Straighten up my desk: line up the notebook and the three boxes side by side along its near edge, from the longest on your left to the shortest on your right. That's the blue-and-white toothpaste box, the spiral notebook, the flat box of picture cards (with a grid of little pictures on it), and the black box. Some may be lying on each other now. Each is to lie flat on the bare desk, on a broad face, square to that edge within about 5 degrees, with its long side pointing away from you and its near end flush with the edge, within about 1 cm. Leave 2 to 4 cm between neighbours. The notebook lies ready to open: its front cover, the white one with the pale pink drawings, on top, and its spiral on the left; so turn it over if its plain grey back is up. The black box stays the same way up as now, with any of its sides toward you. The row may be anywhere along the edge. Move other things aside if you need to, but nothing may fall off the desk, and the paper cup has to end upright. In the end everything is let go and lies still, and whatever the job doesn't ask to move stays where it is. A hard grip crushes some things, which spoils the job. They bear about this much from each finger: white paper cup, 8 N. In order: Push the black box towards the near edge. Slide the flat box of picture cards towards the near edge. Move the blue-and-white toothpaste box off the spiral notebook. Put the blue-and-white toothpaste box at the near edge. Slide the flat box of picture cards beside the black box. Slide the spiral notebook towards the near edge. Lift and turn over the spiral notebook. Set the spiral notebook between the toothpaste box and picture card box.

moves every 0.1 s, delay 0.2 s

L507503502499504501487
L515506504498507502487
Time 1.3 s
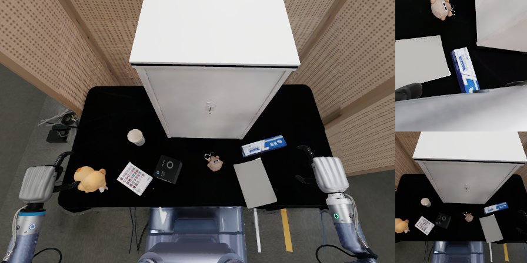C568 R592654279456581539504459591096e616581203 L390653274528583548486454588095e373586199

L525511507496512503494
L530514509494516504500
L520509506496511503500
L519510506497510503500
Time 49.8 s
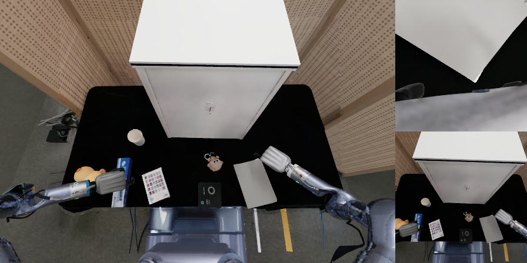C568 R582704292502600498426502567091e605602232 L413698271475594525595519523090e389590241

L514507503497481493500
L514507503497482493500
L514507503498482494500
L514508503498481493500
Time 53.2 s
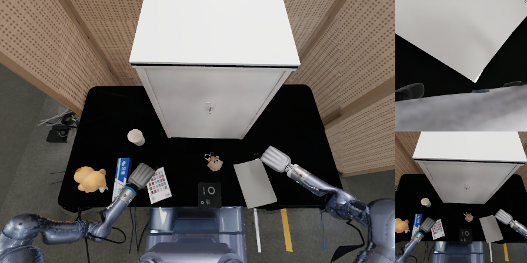C568 R582704292502600498426502567091e605602232 L441719275499600499544501590090e392621230

L533500502500512499500
L520500501500508500500
L518500500500507500500
L518500500499507500500
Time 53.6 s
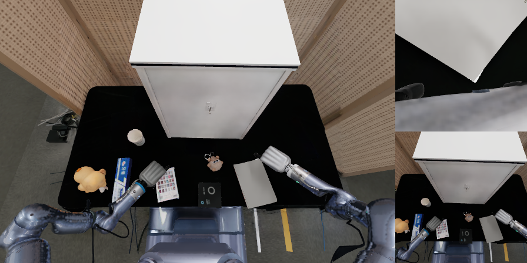C568 R582704292502600498426502567091e605602232 L454719277500600500558501582090e396621236

L520500499499508500500
L515500499500506500500
L512500498500504500500
L510500497
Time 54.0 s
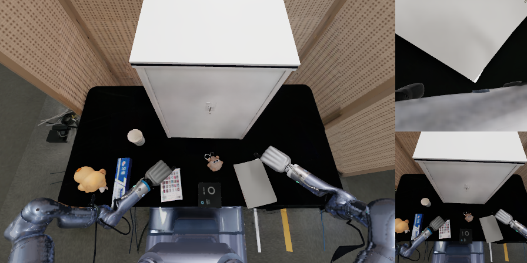C568 R582704292502600498426502567091e605602232 L460719277499600499564501577090e399621238

L509500497500503500500
L509500497
L509501497500503500500
L508501497
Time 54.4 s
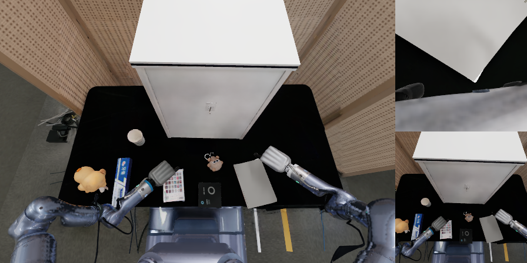C568 R582704292502600498426502567091e605602232 L463719277500600500566501575090e400621239

L506500497
L504500498
L503500499
hold
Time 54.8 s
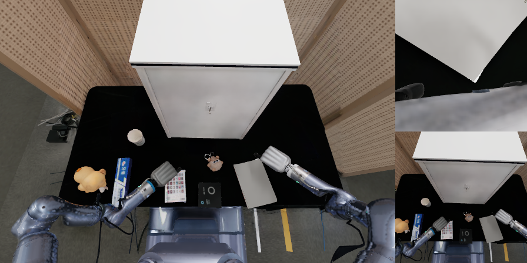C568 R582704292502600498426502567091e605602232 L465719276499600500568501574090e401622240

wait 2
L507500495
L511500493
L510500493
L507500496
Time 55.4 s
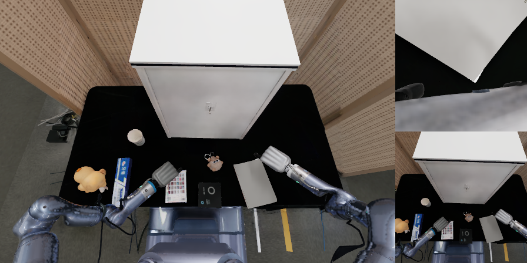C568 R582704292502600498426502567092e605602232 L467719275499600500568501573090e401622240

L507500496
L508500495499501500500
L507501496
L507501496
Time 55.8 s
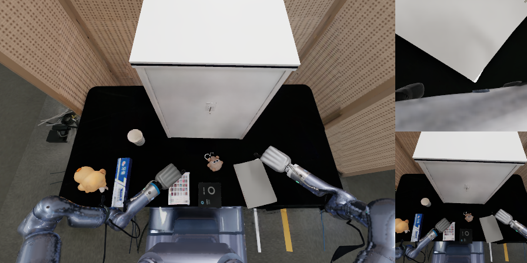C568 R582704292502600498426502567092e605602232 L471719273499600499568501573090e403624240

L507500495500502500500
L505500496
L502500498
L501501498
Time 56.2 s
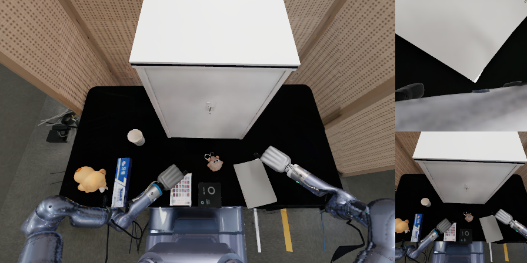C568 R582704292502600498426502567092e605602232 L473719272499600499569501572091e404624240

hold
hold
hold
hold
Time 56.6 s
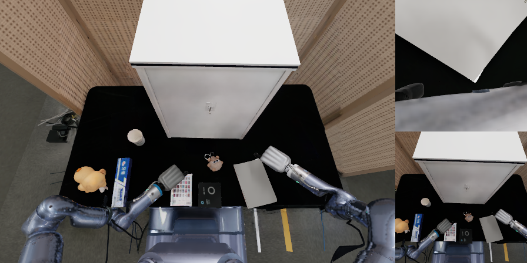C568 R582704292502600498426502567092e604603232 L474719272499600499570501572091e404624240

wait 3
R500510500 L497494503
R500520500 L494487506
R500525498 L491476508
R500524499 L489467507
R500515499 L492476506
R500506499 L486478506
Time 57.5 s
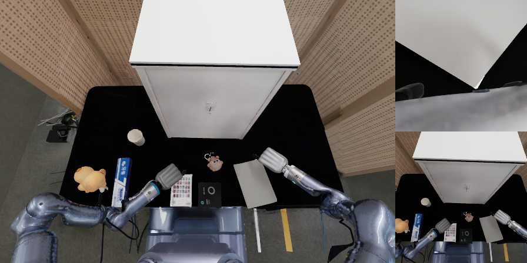C568 R582711292501600498426502567092e602610231 L471713273499600499571502571091e401618242

L480474503
L478474504
L478475504
L475473503
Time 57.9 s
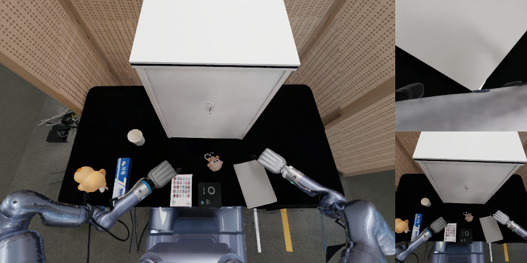C568 R582713292501600499426502567092e600614231 L465703274499600499570502571091e395608242

L475475503
L478478502
L481481502
L483484502
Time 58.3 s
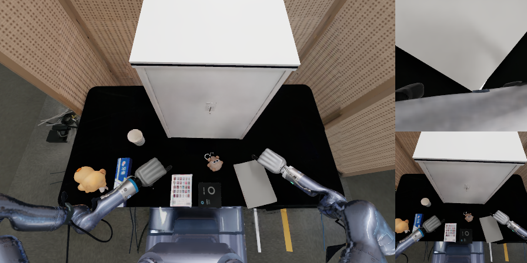C568 R582714292502600498426502567092e600614231 L455692274499600499570501571091e389595240

L486487502
L490490501
L492492501
L493493501
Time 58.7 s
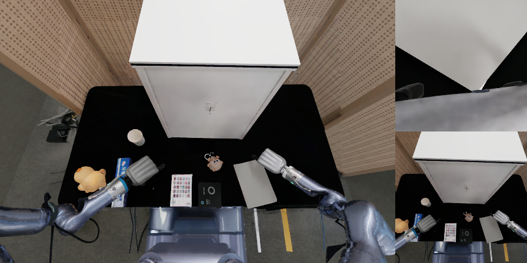C568 R582714292502600498426502567092e600614231 L450687275499600499570501571091e386588238

L493494501
L494494501
L494494501
L494494501
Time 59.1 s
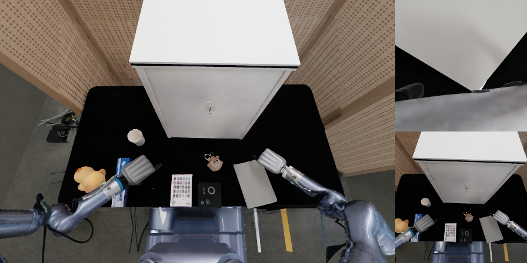C568 R582714292502600498426502567092e600614231 L447685275499600499570501571091e385585237

L495495501
L498497501
hold
hold
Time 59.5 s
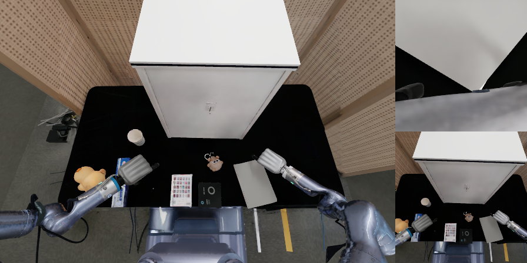C568 R582714292502600498426502567092e600614231 L445683275499600499570502571091e385582236

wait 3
R499505499499500498500
R498509498498500498500
R496509498498501498500
R498507499
R498506500499500500500
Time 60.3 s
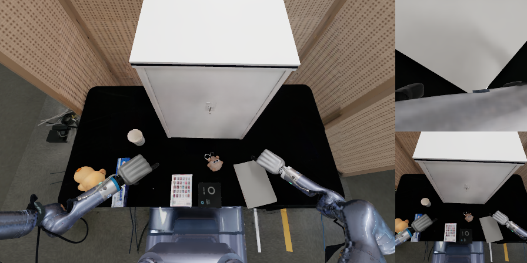C568 R582716291505600497426506567092e600614231 L445683275499600499570501571091e385582236

R499506501
R499505501
R499504500
R500503500
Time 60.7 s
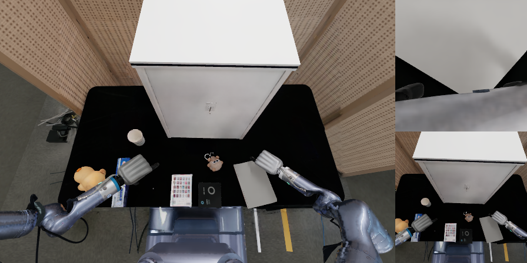C568 R581719291505600496426506567092e598616231 L445683275499600499570501571091e385582236

R500504500
R500502500
hold
hold
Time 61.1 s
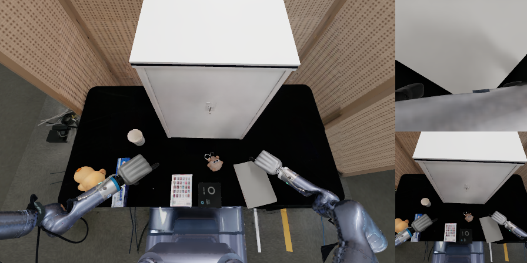C568 R581720291504600496426506567092e597618231 L445683275499600499570501571091e385582236

hold
R500502500
R500503500
R500503500
R500503499
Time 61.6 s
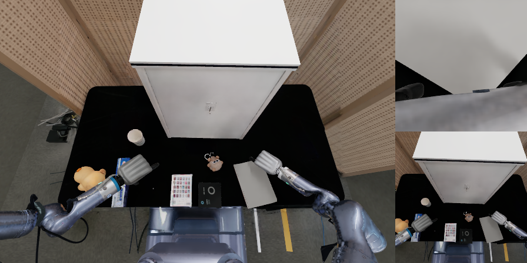C568 R581720291504600496426506567092e597618231 L445683275499600499570501571091e385582236

R500502499
R500502499
R500502499
R500502499
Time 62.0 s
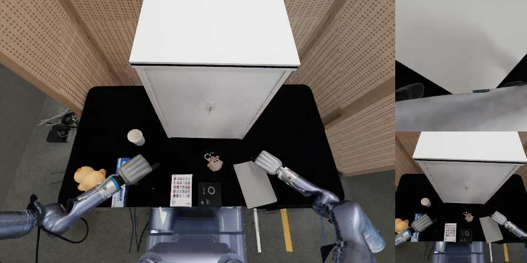C568 R581720291504600497426505567092e597619231 L445683275499600499570501571091e385582236

R500503499
R500503499
R500502499
R500502499
R500502499
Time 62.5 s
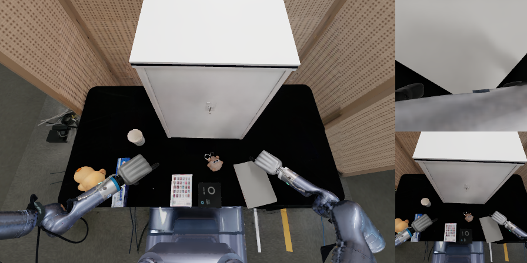C568 R581720291504600497426505567092e597619231 L445683275499600499570501571091e385582236

R500502499
R500502499
R499502498500500501500
R498501497502500503500
R496501494
R495500492
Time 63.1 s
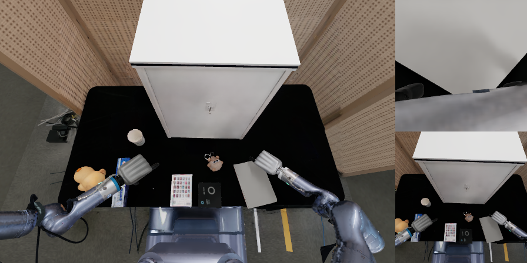C568 R581720291503600497426504567092e597619230 L445683275499600499570501571091e385582236

R494500489
R495500487
R495500485
R496500486
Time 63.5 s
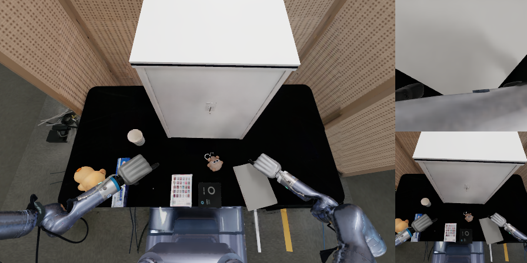C568 R579720287502600499425502567092e598620228 L445683275499600499570501571091e385582236

R497500488
R498500493
R499500494500501500500
R498500494
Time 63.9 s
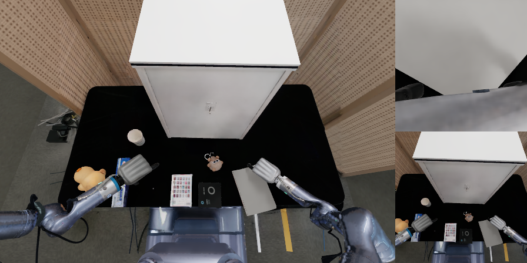C568 R577720282502600499426502567092e601617226 L445683275499600499570501571091e385582236

R498501493
R498501492
R498501491
R499501494
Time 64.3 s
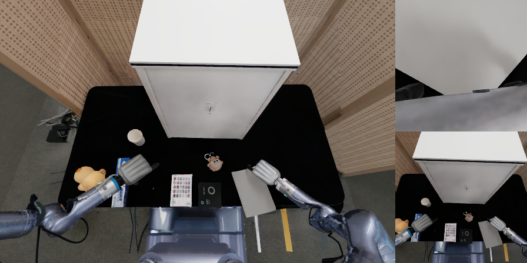C568 R577720280502600499426502567092e602617225 L445683275499600499570501571091e385582236

R500501497
R500501498
R500501498
hold
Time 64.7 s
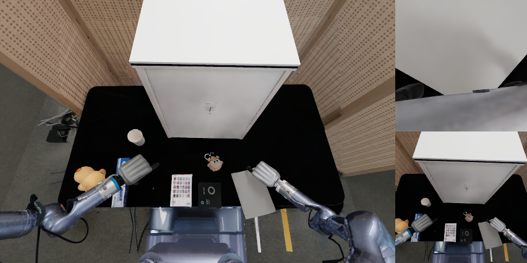C568 R576720279501600499426502567092e602617225 L445683275499600499570501571091e385582236

hold
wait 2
R504493503
R507485506
R506480505498505502491
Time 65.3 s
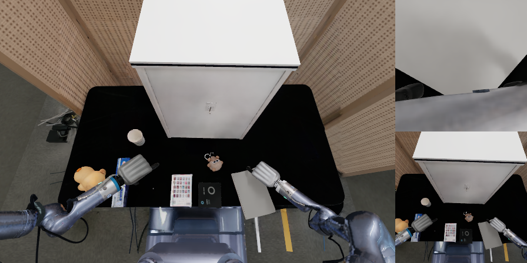C568 R576720278501600498426502567092e603615225 L445683275499600499570501571091e385582236

R502480500495509504491
R500485495493513506481
R500489494492515507481
R500492492491515508481
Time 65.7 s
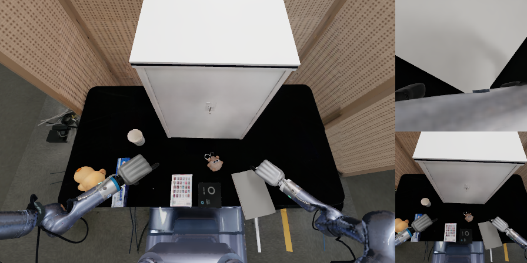C568 R578714277498600492432504573083e606608225 L445683275499600499570501571091e385582236

R500492492491515508481
R500492492491516507482
R500492492491516507492
R500493492491516508500
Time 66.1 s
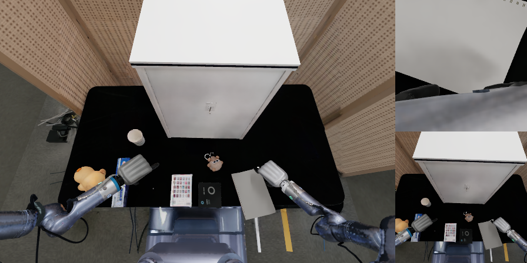C568 R578711273484597480448510585048e609602223 L445683275499600499570501571091e385582236

R500494492492516508500
R500494492492515507500
R500494492491515507500
R501494493491516507500
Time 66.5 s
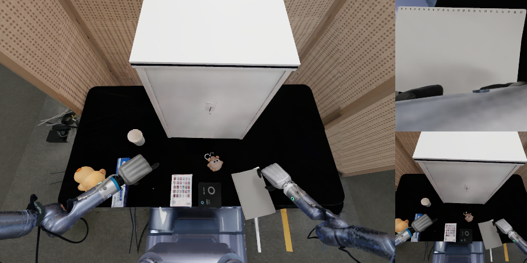C568 R577709268469591471467518593042e611597221 L445683275499600499570501571091e385582236

R501495492491516508500
R500495492491516508500
R501495492491515507500
R500494492491516507500
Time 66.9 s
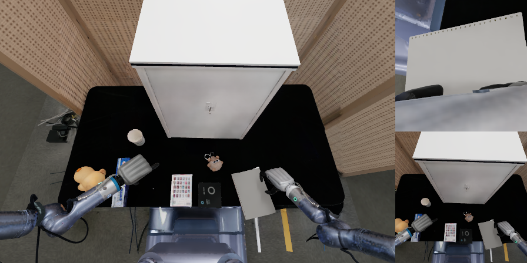C568 R577708263453582467485529594042e612593220 L445683275499600499570501571091e385582236

R501495492492515507500
R500495492491515507500
R501495492491515506500
R500495493491516507500
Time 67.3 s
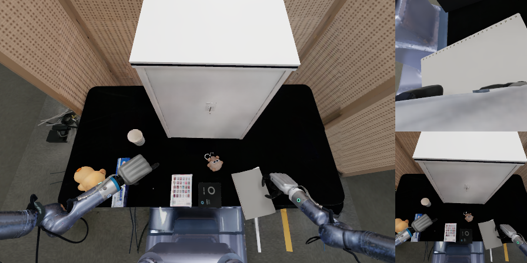C568 R577706258437571468501542591042e613590219 L445683275499600499570501571091e385582236

R501496492491516507500
R501496492491515507500
R501495492491515507500
R501495492492515506500
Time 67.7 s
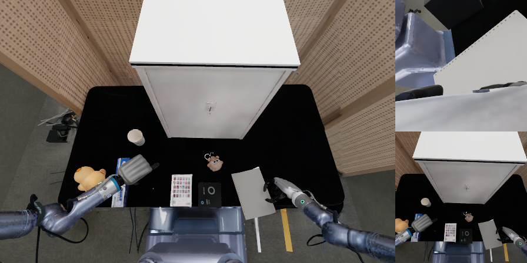C568 R576705253424560474516556581042e613586219 L445683275499600499570501571091e385582236

R501495492492515506500
R501495492491515507500
R502494493491515507500
R502480493491515507500
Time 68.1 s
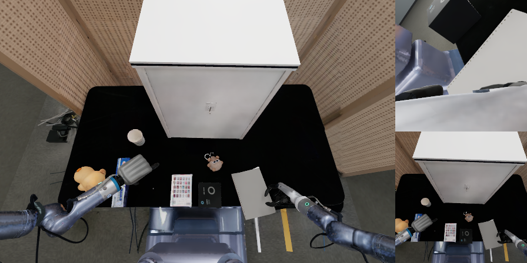C568 R576703248414548484526569568042e613583218 L445683275499600499570501571091e385582236

R503467491491515506500
R502454491491515506500
R501446491491515507500
R501443492492514506500
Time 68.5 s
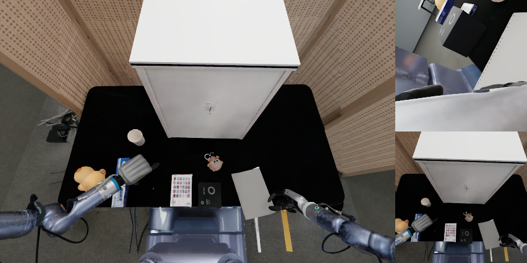C568 R576693243407537497531580551042e613573214 L445683275499600499570501571091e385582236

R501443492492514506500
R500448491492515507500
R500453489491515507500
R500472491491515507500
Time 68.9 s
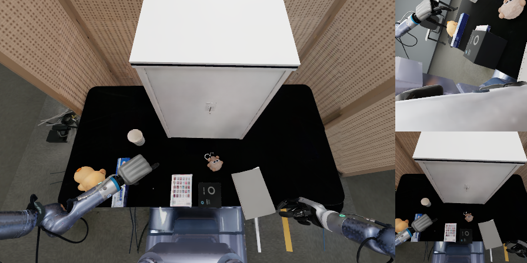C568 R576671238405529513531589532042e608555204 L445683275499600499570501571091e385582236

R501488494491515507500
R502497494491515507500
R502499492491515506500
R501502493491515506500
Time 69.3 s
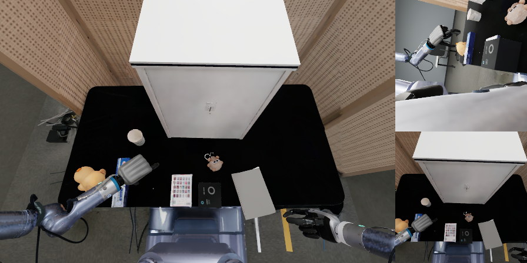C568 R575661233407521531525596510042e603547199 L445683275499600499570501571091e385582236

R502503493491515507500
R502517495494511505500
R502531496496507503500
R502524498499503501500
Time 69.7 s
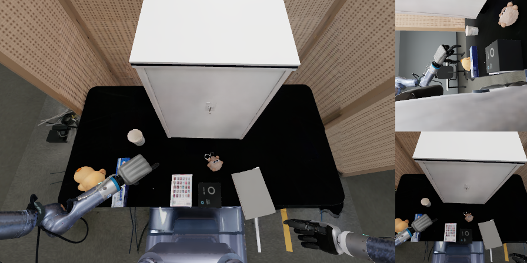C568 R575662230413518545517598495042e605550199 L445683275499600499570501571091e385582236

R503524501
R503532503
R502537503
R502525503
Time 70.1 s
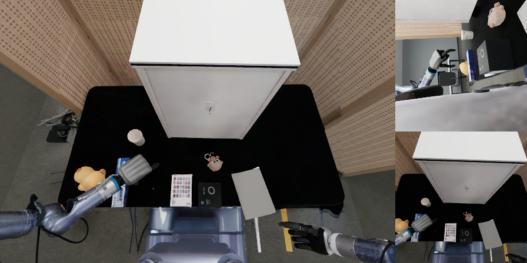C568 R575673228414517549514599491042e610559200 L445683275499600499570501571091e385582236

R503525504
R504532504
R503537503
R502525503
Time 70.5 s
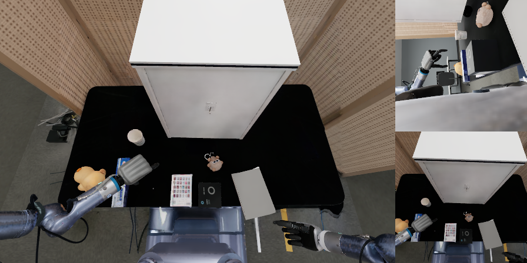C568 R575685228414517549514599491042e614570202 L445683275499600499570501571091e385582236

R502525503
R504533504
R503538503
R502525503
